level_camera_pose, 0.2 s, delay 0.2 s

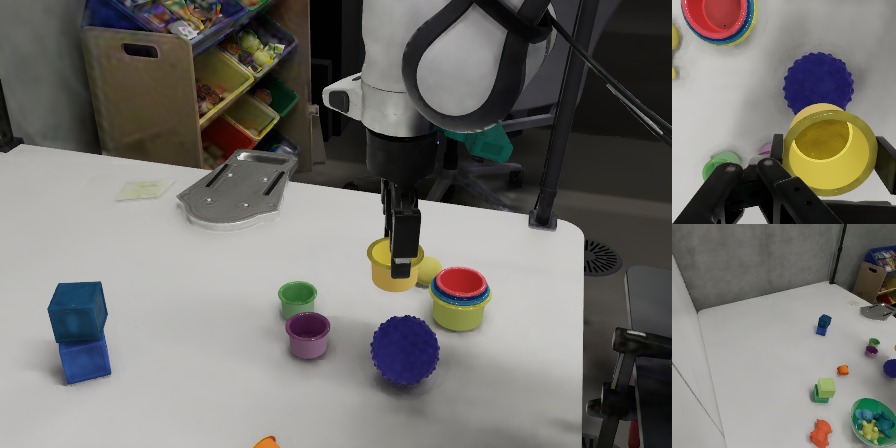R 71 465 693, 1 100 2, 4 2 -100, 65. Camera 646, 0 52 85, 100 0 0
R518616423501600502504502400065

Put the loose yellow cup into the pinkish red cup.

R539627446500600500491500400025
